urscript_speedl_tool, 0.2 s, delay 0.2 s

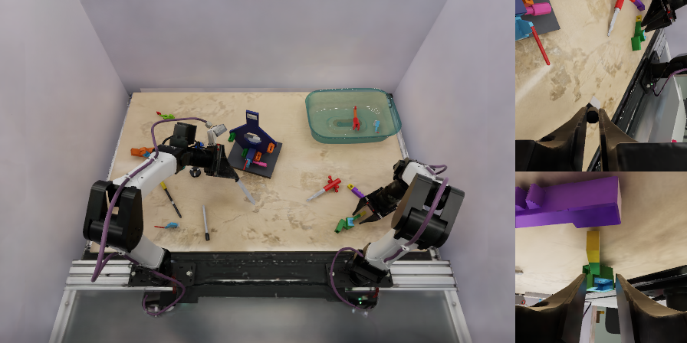R 345 918 337, -30 95 -11, 49 6 -87, 33. L -74 814 441, 88 47 12, 47 -75 -46, 13. Camera 954, 0 87 48, 100 0 0

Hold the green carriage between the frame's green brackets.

speedl(in_tool([-0.002, 0.000, 0.023, -0.01, -0.01, 0.00]), a=5) # right
rq_move(165) # right
speedl(in_tool([0.000, 0.000, 0.000, 0.00, 0.00, 0.00]), a=5) # left
rq_move(255) # left
